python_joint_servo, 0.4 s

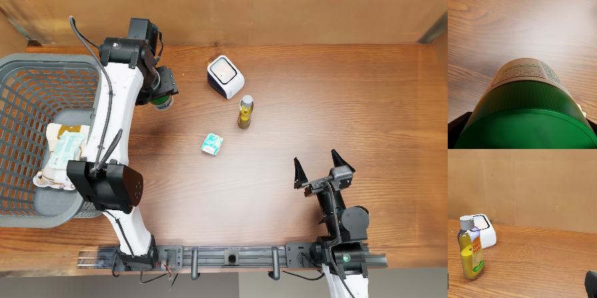R joints 3 0 0 -2 -8 -1, 242 -212 199, 98 20 0, 20 -98 1, 98. L joints -6 116 121 -83 -2 -24, 427 205 218, 21 1 -98, 29 -95 6, 67. Camera 29 34 896, 33 -1 -95, -2 -100 0
right.servo_j([0.050, 0.000, 0.008, -0.033, -0.147, -0.012])
right.gripper.move(0.098)
left.servo_j([-0.103, 2.024, 2.112, -1.450, -0.028, -0.424])
left.gripper.move(0.067)

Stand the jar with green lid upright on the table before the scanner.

left.servo_j([-0.135, 2.157, 2.065, -1.372, -0.031, -0.360])
left.gripper.move(0.061)
